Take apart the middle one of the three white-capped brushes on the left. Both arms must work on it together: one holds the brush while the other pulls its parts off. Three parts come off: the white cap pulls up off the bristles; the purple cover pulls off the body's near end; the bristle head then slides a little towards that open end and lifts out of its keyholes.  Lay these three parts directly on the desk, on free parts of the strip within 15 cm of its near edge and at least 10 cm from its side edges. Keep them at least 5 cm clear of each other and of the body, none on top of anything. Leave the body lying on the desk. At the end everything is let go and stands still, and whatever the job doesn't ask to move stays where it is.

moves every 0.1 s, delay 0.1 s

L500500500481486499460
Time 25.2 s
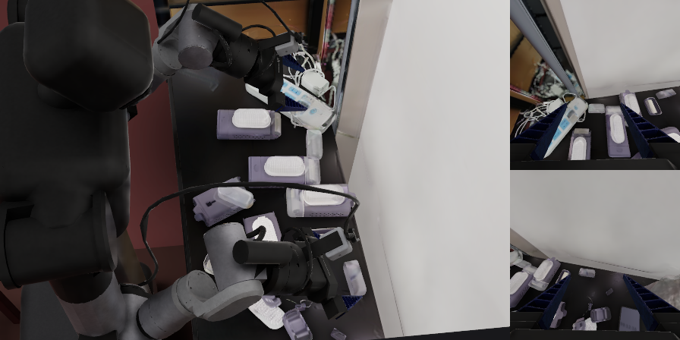C558 R542776365574561528534501406104e442769336 L526774470581558502501502400103e419770463

L500500500462473498460
L501499501457469497470e505501485
L500499501456469497488e498500502
L499501502458470498500
L499502503458469499500
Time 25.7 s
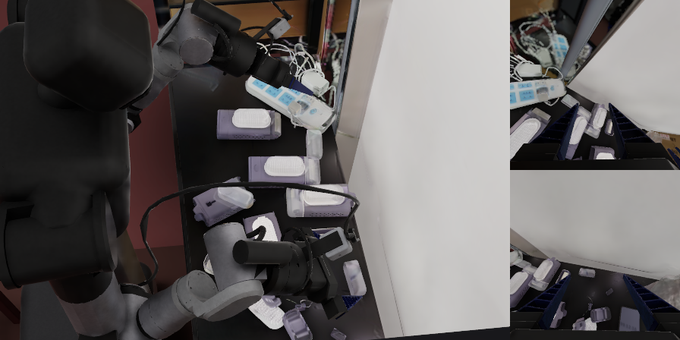C558 R542776365574561528534501406104e442769336 L526774470582558501545439435059e420770456

L500501501457469498500e493500503
L500501501458470497500e490500505
L499502500458470498500
L499501500457470498500
L499500501458469497500e491500502
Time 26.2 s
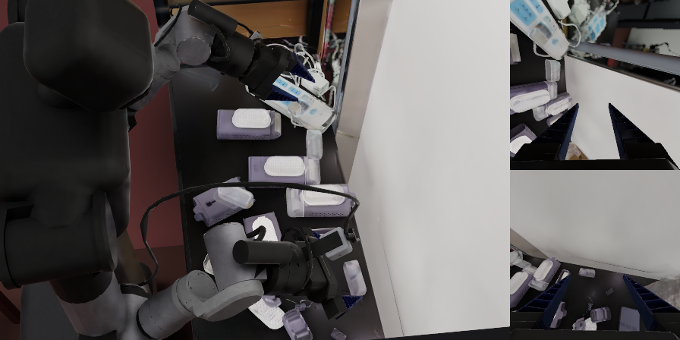C558 R542776365574561528534501406104e442769336 L526774470581558501555423532059e418770455

L499501501458469498500e490500504
L495511493474479504500
L492520489489488511500
L492523483491490513500e510500502
L493522483492490512500e511500504
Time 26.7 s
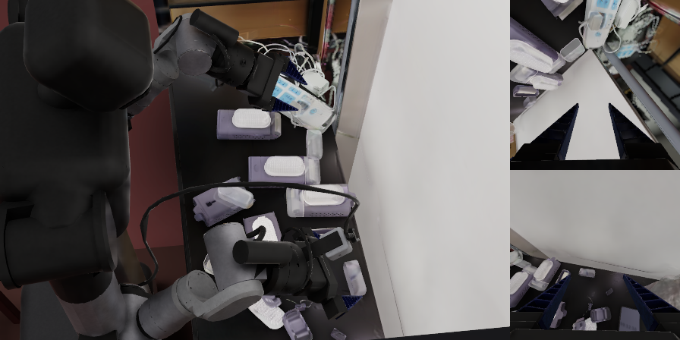C558 R542776365574561528534501406104e442769336 L524780468574567505533457584059e417770454

L492523484493491513500
L493523484493491513500
L493523483492490512500e515499503
L492523484492490513500e515498505
L492523486493490513500
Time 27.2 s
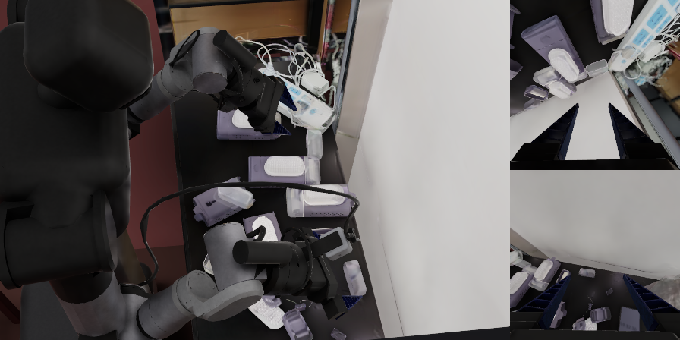C558 R542776365574561528534501406104e442769336 L518793460554584507522478595059e424770454

L493523485493490513500
L492522485493491512500e515497503
L494517488494493510500e512497506
L495514492496494508500
L498508496498497504500
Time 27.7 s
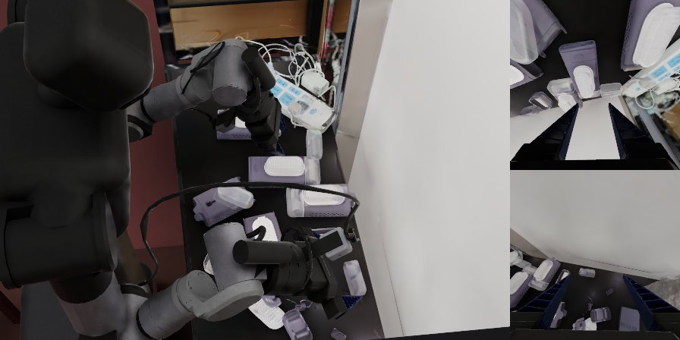C558 R542776365574561528534501406104e442769336 L514804454533594504509492599059e431769455

L498507495497498503500e504498512
L498507495497496504500e506498516
L498507497499497504500
L498505496499498503500
L498505496498498503500e505497513
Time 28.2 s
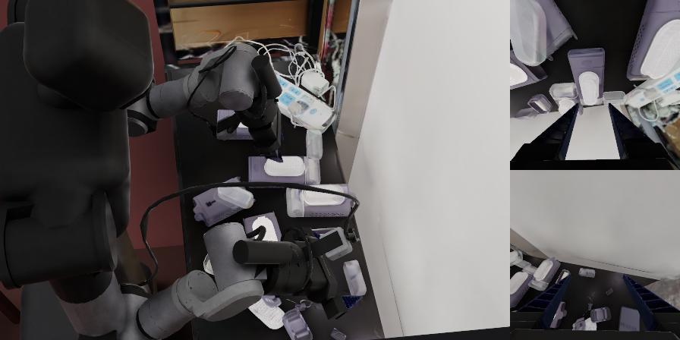C558 R542776365574561528534501406104e442769336 L513808452526596502503497600059e434768458

L499504496498498503500e506496518
L499504499500499503500
L499504497499499503500
L499503498
Le501497513
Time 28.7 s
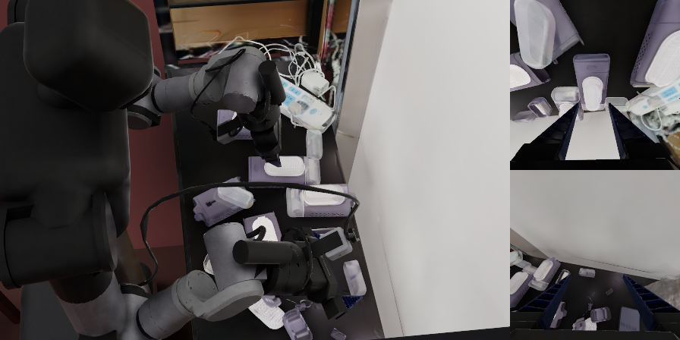C558 R542776365574561528534501406104e442769336 L512810450521598501500499600059e436767462

Le501497514
L502499502
hold
hold
hold
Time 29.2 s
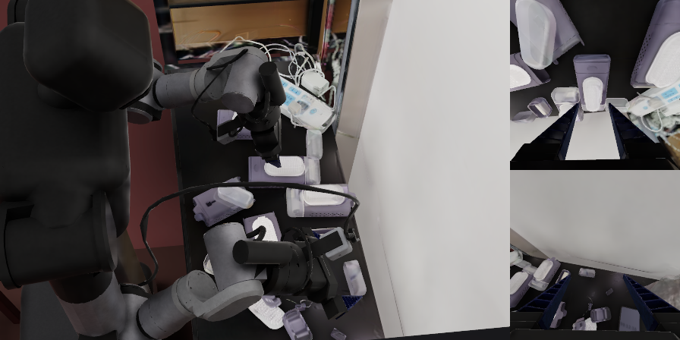C558 R542776365574561528534501406104e442769336 L512810450520598500500500600059e437766464

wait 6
L500503499
L500505499
L499506500
L499507500e499496518
L499508500e500494523
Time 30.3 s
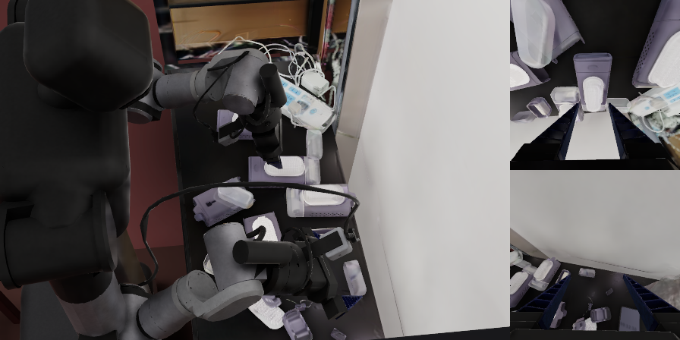C558 R542776365574561528534501406104e442769336 L512812449521598500499500600059e437766465

L500506502501500500500
L500506499
L500506500e501496513
L498507499e501494516
L500506501
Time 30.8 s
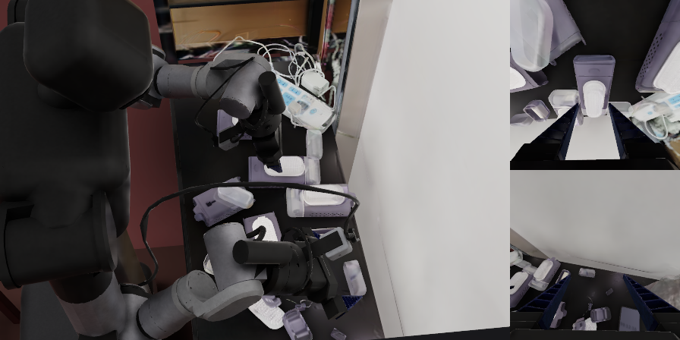C558 R542776365574561528534501406104e442769336 L512815449521598500498500600059e437764473

L500506499
L500506500
L500507500e501496509
L499507500e501495511
L500506501
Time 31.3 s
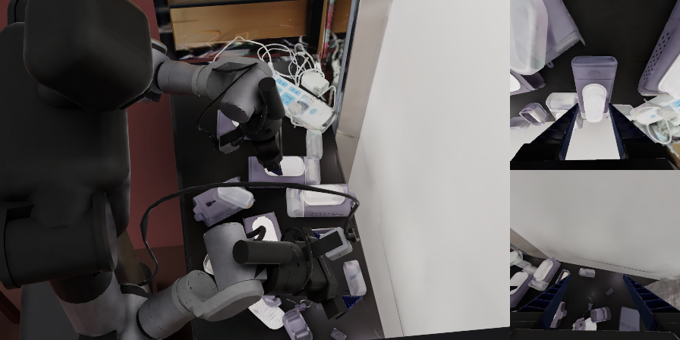C558 R542776365574561528534501406104e442769336 L513818449521598500499500600059e437763476

L499506500
L499506500
L498507501
L498506500
L498505500e500497506
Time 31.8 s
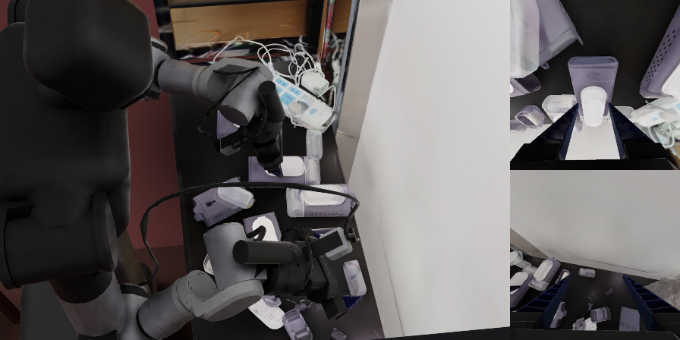C558 R542776365574561528534501406104e442769336 L513821450521598500499500600059e437762477

L498504499e501497507
L500502501
L500502500
L500503500
L500500500
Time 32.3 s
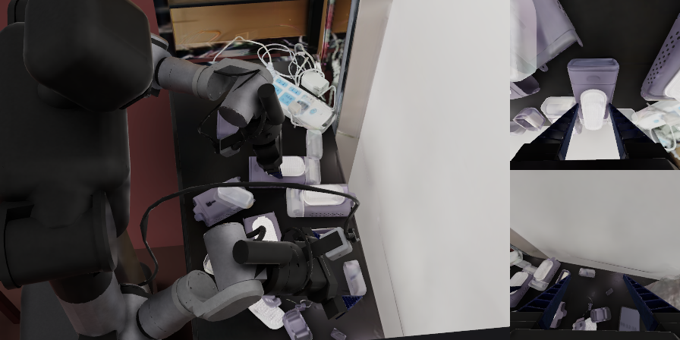C558 R542776365574561528534501406104e442769336 L513822449521598500499500600059e438762478

L500500500
hold
hold
hold
L499500500500500500460
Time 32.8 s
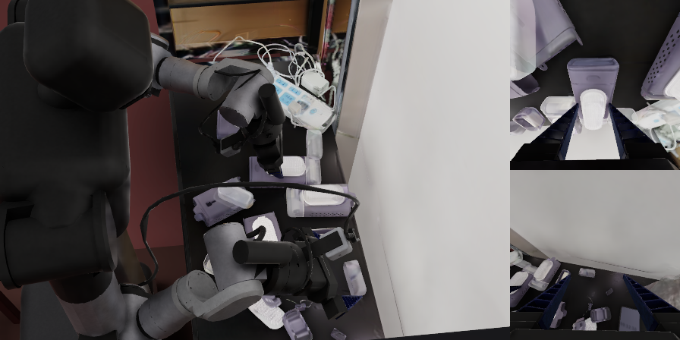C558 R542776365574561528534501406104e442769336 L513822449521598500499500600059e438762478

L499500500500500500460
L499501500500500500460
L499501500500500500460
L499501500500500500460
hold
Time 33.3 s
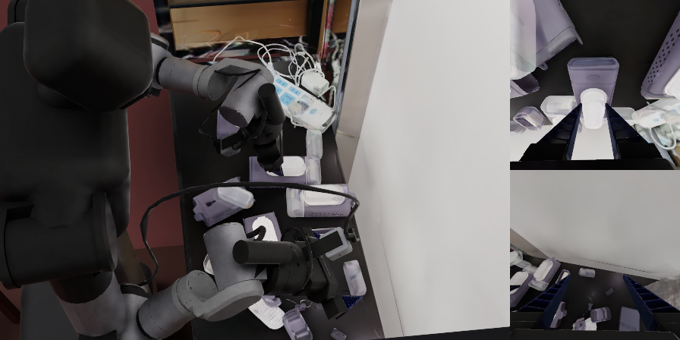C558 R542776365574561528534501406104e442768335 L513821449522598500499500600046e438761478

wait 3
R491501507500495500500 L499485500
R483502513500489500500 L499470500
R486502510500491500500e493496472 L505471500
R486502509500492499500e494494465 L505470500
R480503514500488499500 L501465501
R485503510500491500500 L504470501e512487514
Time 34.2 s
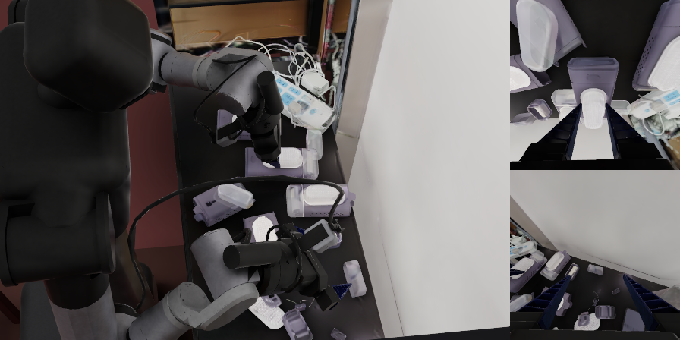C558 R535777371569560540549501413104e438767326 L511810449520598500499500600046e440760480

R485502510500490500500e496494479 L502484501500508498490e507485522
R479502516500487499500e494492475 L500492502500517499490
R476504516499486499500 L499494501500518499490
R475504518500485500500 L500493502500517498490
R476503517500485500500 L498494502500518499490e500482523
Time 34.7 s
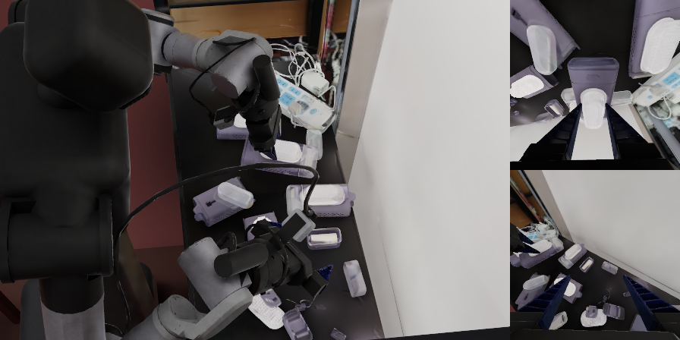C558 R525778380559559555568501427104e435764317 L510804450520598495522500598046e442754488

R476504517500485500500 L497496502500518499490e500480525
R476504517500486500500 L498495502501518498490
R476504516500486500500 L497495501500518499490
R476504517501485500500 L497496501500518499490
R477504517501486500500 L498496503500518499490
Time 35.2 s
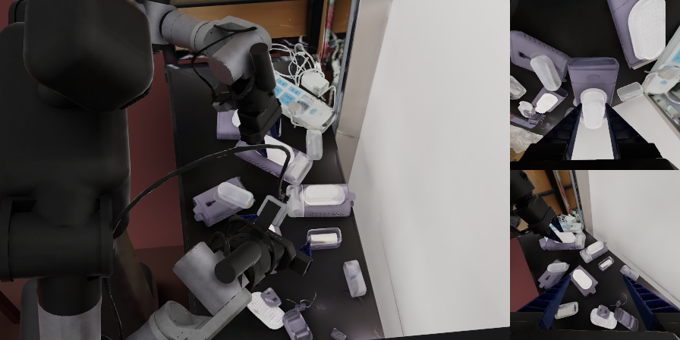C558 R512779390541558570586501449104e434762312 L506803450517598489554500584046e441747498

R477505517500486500500 L497496502500518499490e501485514
R476504517500485499500 L498495503500517499490e501484513
R478504517500485499500 L497496502500518499490
R480505518500486500500 L498496502500518499490
R483506520500486500500 L497496502500518499490
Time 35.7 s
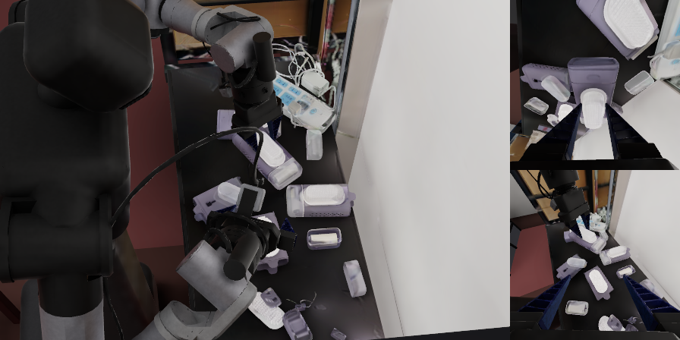C558 R500781399521557579597500474104e436761310 L503802451512598483580501561046e441741503

R485506521500485500500 L498496502500517499490
R488508525500491500500 L498496502500516499490
R491511530 L498496501500515499490
R491508526 L499497501500511499490
R496508526 L499497501500511499490
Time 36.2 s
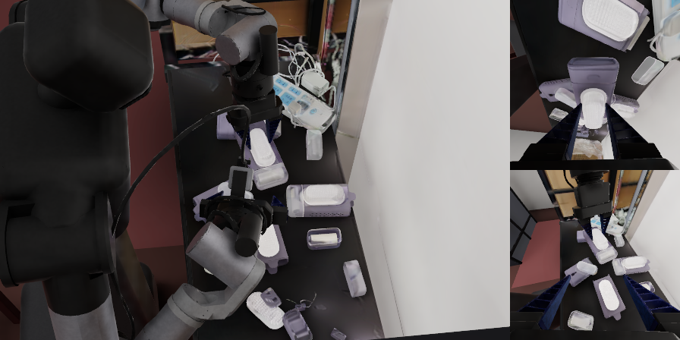C558 R494785412509558581599500489104e442763316 L500801452506598480594501534046e442738505

R500511530 L499496501500514499490
R499509526 L500496501500511499490
R500509526 L499497502501510500490
R502511531 L497497502501514500490
R500509527 L499497501500511499490
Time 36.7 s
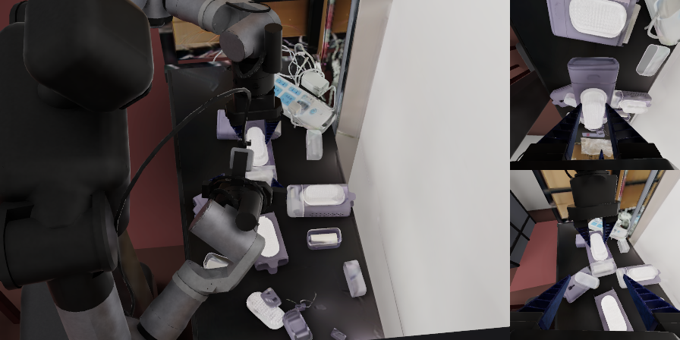C558 R495790426509557581599499489104e445766326 L498801453501598479599501511046e443736506

R500514524e513499509 L498497502500512499490
R502519527e516498509 L497496502500516499490
R500515516 L500496502500510500490
R500512516 L502498501e504492503
R502513519 L502498500e503492504
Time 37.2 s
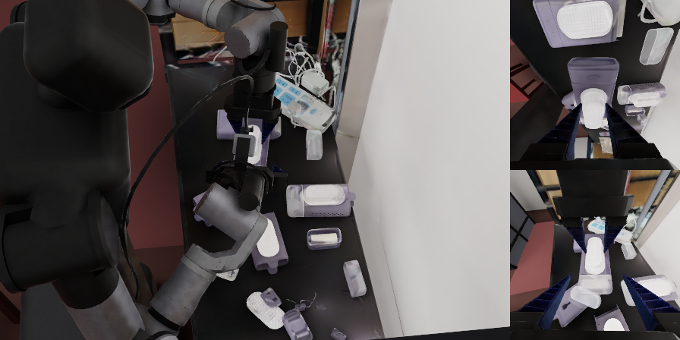C558 R496797438509557581599500489104e450766332 L496800453497598479600501490046e445734506

R500513519e514497507 L502498500
R500508510e516495498 L503498499
R500507507 L503497499
R500507509 L503497499
R500507510
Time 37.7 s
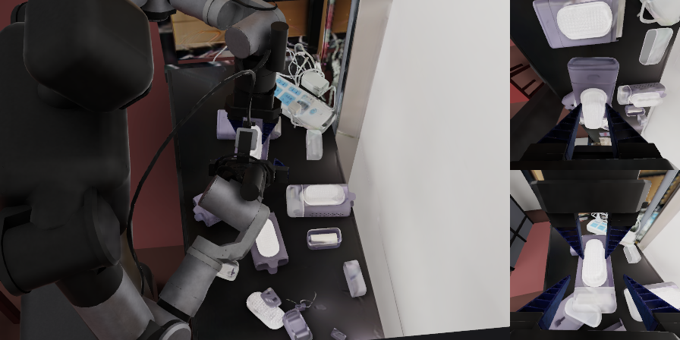C558 R496802445509557581599500489104e454766335 L496800453497598479599501490046e445733507

R501506508e513496500
R500504506e515494497
R500504504
R500504504
R501504505
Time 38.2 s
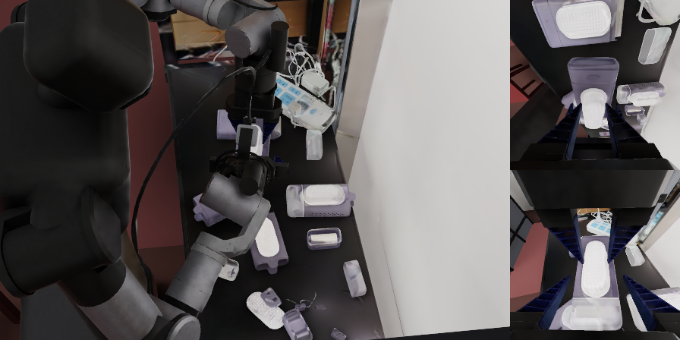C558 R497804448509557581599500489104e458765335 L497800453497598479599501490046e445733507

R500504505e510496500 Le500495503
R500503504e512495498 Le500494503
R500502501
hold
hold
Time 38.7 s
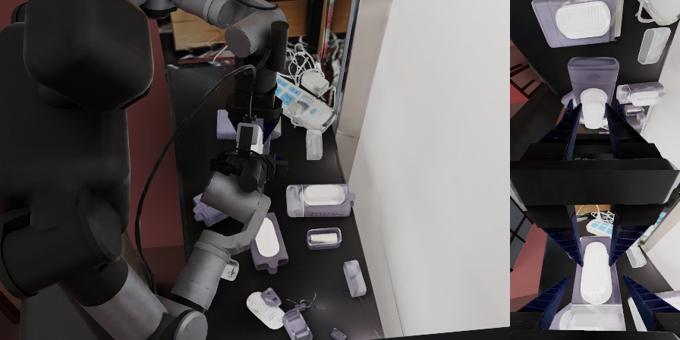C558 R497806450509557582599500489104e461763336 L497800453497598479599501490046e446731507

hold
R501500500500499500460
R501500499500499500460
R501501499500500500460
R501500500500500500460
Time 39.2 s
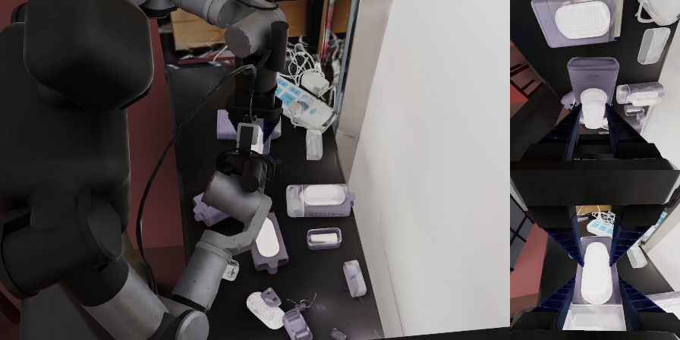C558 R497806450508557582600500490075e461763336 L497800453497598479600500490046e446731507

R501500499500500500460
R500500499500500500460
R500500500
R501501500
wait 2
L499500500500500500514
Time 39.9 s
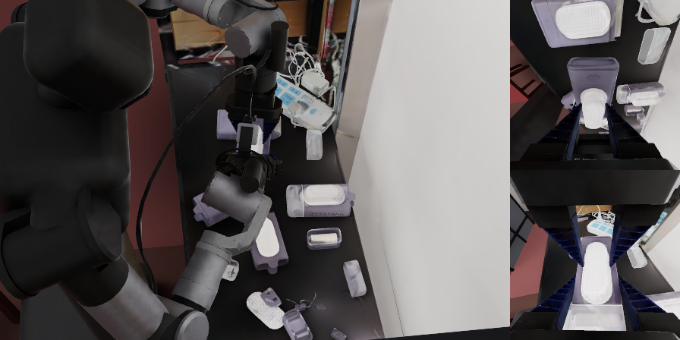C558 R497806450508557582600500490075e461763336 L497800453497598479600501490046e446731507

L499500500500500500509
L500497500500500500506
R498498501 L500494501
R498498501 L502494501
R499498501 L503497501
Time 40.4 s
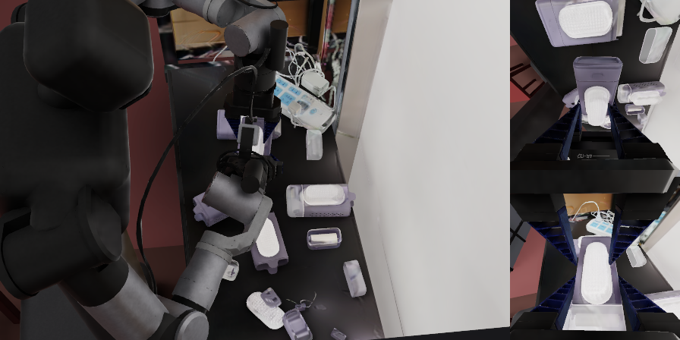C558 R497806450508557582599500490075e461763335 L496798453497598479599501490055e446731507

L502499501
hold
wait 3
L501500500501500499460
L500500500500500499460
L499500499500500500460
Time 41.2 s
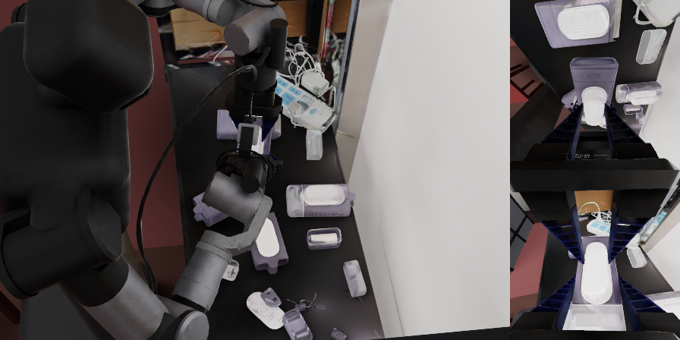C558 R497806450508557582600500490075e461763336 L497798454498598479600500490039e446730508

L499501499500500501463
L499501499500500500463
L499500499500500500463
L499497499
L499494499
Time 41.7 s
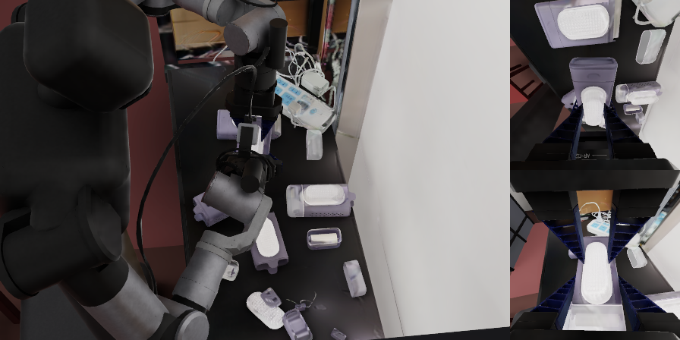C558 R497806450508557582600500490075e461763336 L497798454498598479600500490038e446730508

L499491499
L499489499
L500486499
L500485500
L500490499
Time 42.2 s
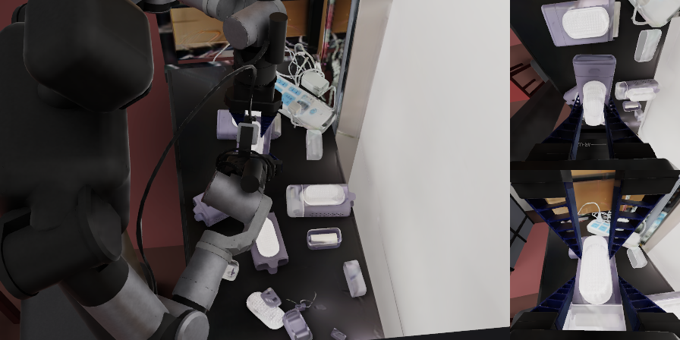C558 R497806450508557582600500490075e461763336 L496793453497598479600501490038e446728508

L502496501
L502499502
L502499502
L502499502
L502499502
L502499501
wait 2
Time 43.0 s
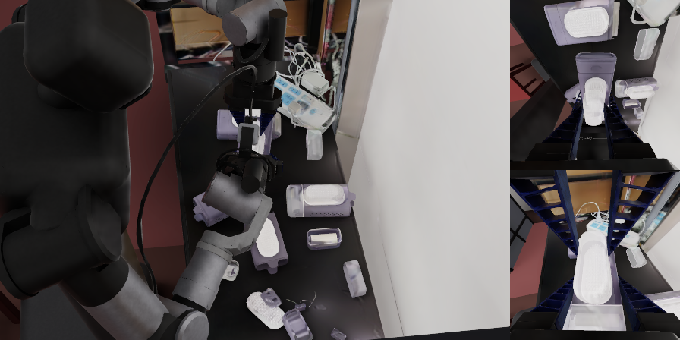C558 R497806450508557582599500490075e461763336 L496791453498598479600500490038e447727509

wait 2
L501498515500507500490
L501496530500514500490
L502497526500510500490
L494502523500511501490
L486505528500515501490
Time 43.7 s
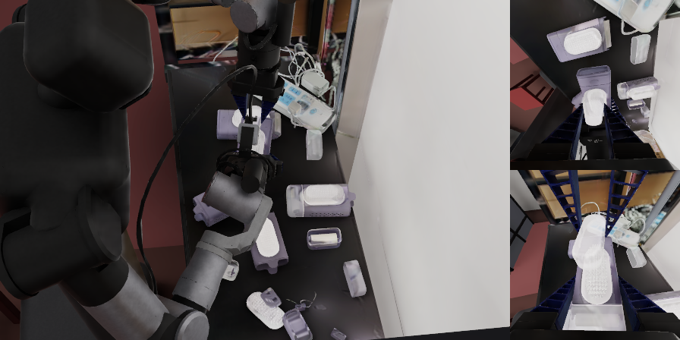C558 R497806450508557582600500490075e461763336 L497790462495598480596500473038e445724511

L489505520500509501490e491488508
L486507517500509501490e490489508
L480510521500514500490
L482510518500510501490
L482509517500510501490
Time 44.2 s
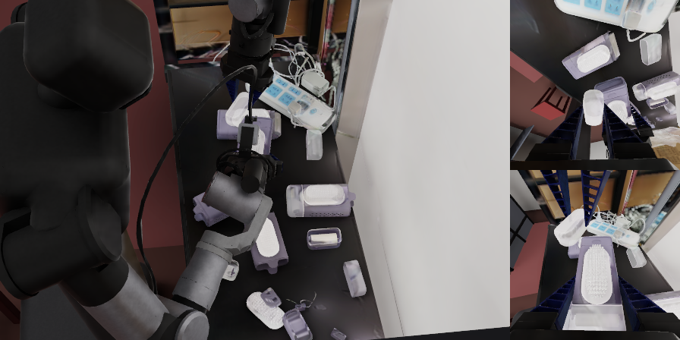C558 R497806450508557582600500490075e461763336 L490793474490598482588500452038e440720515

L478511521500514500490
L482509517500510501490
L482509517500511501490
L478510522500515500490
L482509518500510501490
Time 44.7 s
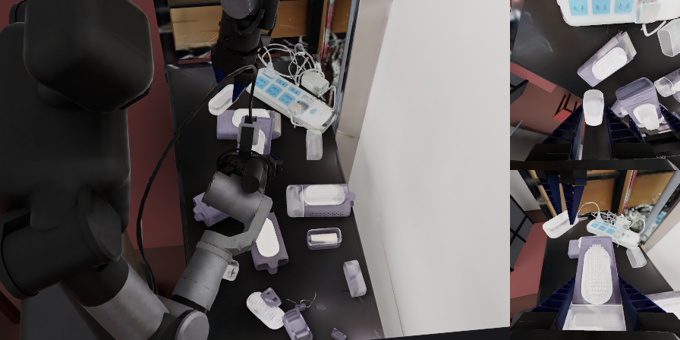C558 R497806450508557582600500490075e461763336 L481798485486598485573500432038e434717517

L483509517500510501490
L478511522500514500490
L481509518500510501490
L482510517500510501490
L479513522500515500490
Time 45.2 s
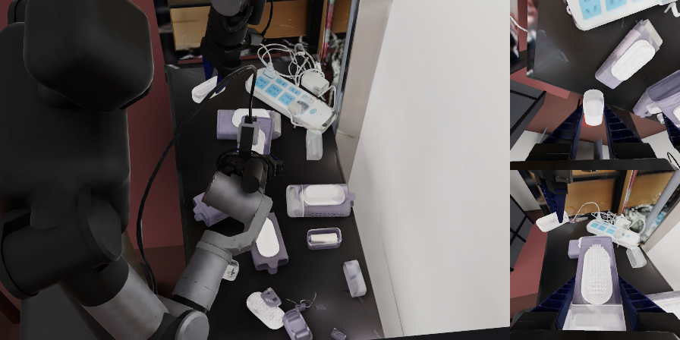C558 R497806450508557582600500490075e461763336 L472802495483598489557501418038e428714519

L482511516500510501490
L485517512500510501490
L485525514500516501490
L486533510500517502490
L492532505500514501490
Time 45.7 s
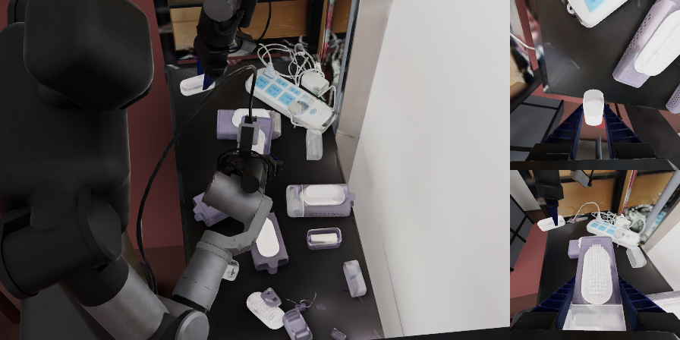C558 R497806450508557582600500490075e461763336 L465811504480598495532501405038e425715519

L494525502499510501490
L497520501499506500490
L499518500500504500490
L498516499
L499513499499502500490
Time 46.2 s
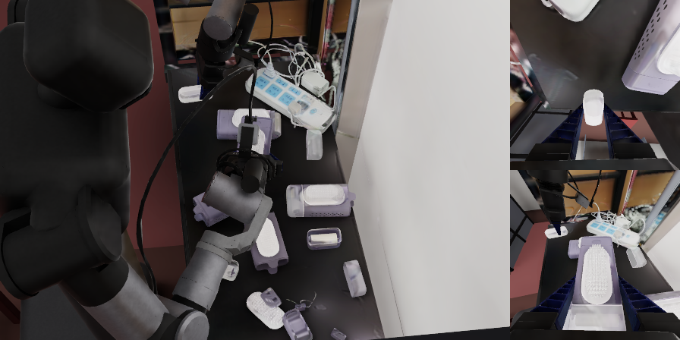C558 R497806450508557582600500490075e461763336 L463823506479598498518502402038e426722518

L499511499
L499509499
L498508499500501500490
L499507499500502500490
L498507498
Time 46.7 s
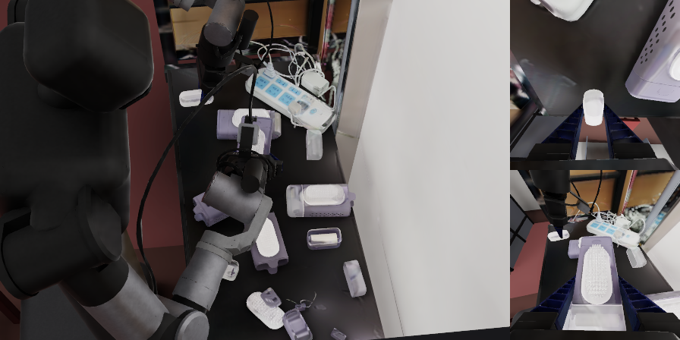C558 R497806450508557582600500490075e461763336 L463827506479598498516501401038e426725516

L499507499e499509497
L499506499500501500490e499508497
L498504499
L498502499
L498501498
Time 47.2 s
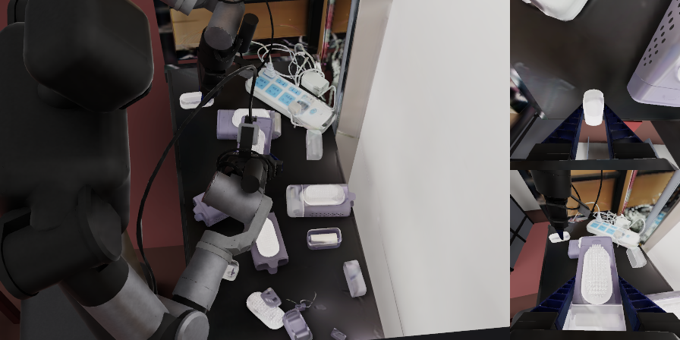C558 R497806450508557582600500490075e461763336 L463829506479598498514502401038e426727516

L498501498
L498501499
L498501499
L498501499
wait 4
L500500500500500500540
L500500500500500500540
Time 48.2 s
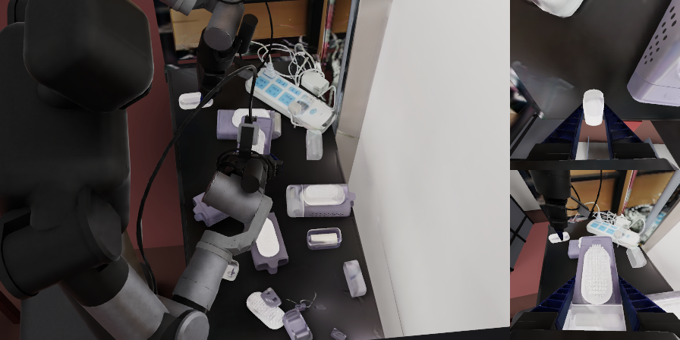C558 R497806450508557582600500490075e461763336 L463829506479598498514501401041e426727516

L500500500500500500540
L500500500500500500534
L500500500500500500520
L500500500500500500508
hold
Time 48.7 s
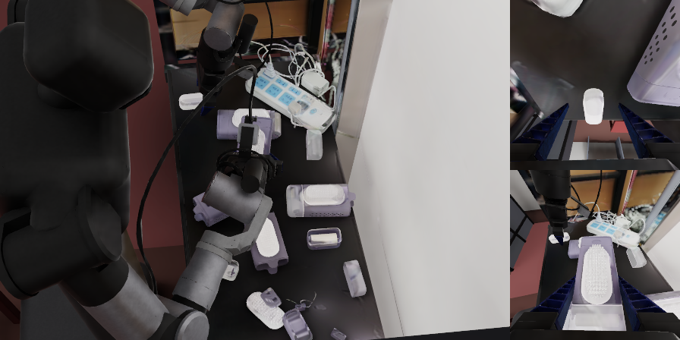C558 R497806450508557582600500490075e461763336 L463829506479598498514501401097e426727516

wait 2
L500487500500492500500
L501473499499485500500
L504467501500483499500
L505468498501483499500
L506469496501483500500
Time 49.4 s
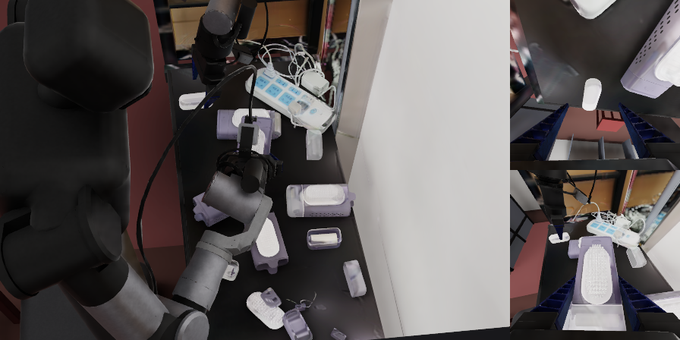C558 R497806450508557582600500490075e461763336 L463819504480598493536501407098e424721518

L507469495500483500500
L510473494500483499500
L513476494500483499500
L517482491500483499500
L521486490501483499500
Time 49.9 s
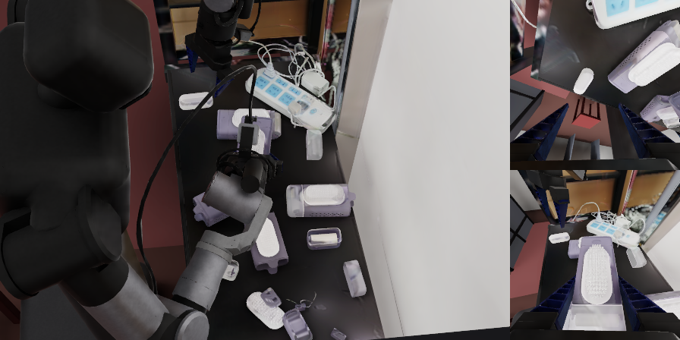C558 R497806450508557582600500490075e461763336 L468806500484598487565500424098e423714520

L526491485500483499500e509513497
L529495484500483499500e512517495
L530497484500483499500
L530497485500483499500
L529498485500483499500
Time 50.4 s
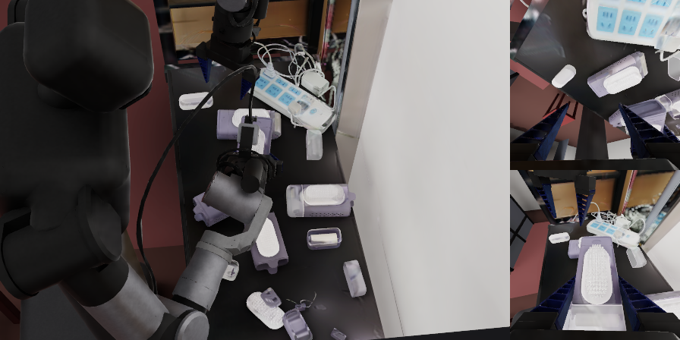C558 R497806450508557582600500490075e461763336 L481803492490598483586500449098e428719518

L529498485500483499500
L528498484500483499500
L528498484500483499500
L526500481500484499500
L522501479500486499500
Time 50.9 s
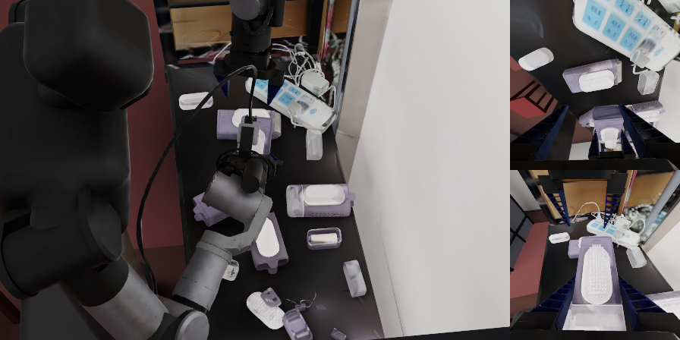C558 R497806450508557582600500490075e461763336 L495802483497598480598499481098e435725514

L513501487500492499500
L505502487
L502505485
L501505483
L501503488
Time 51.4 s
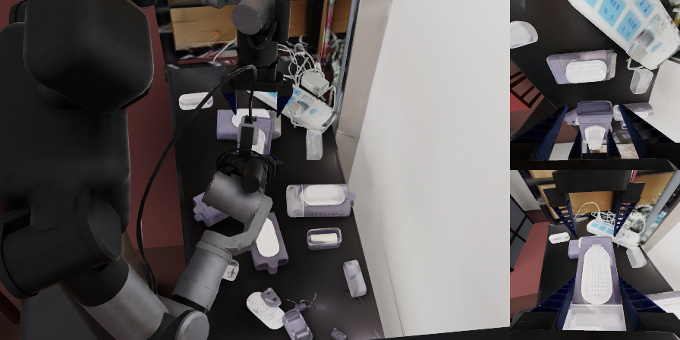C558 R497806450508557582600500490075e461763336 L499804475500598480600499491098e439729512

L501502490e503508495
L502502492e503508495
L501502493
L500501495
L500502495
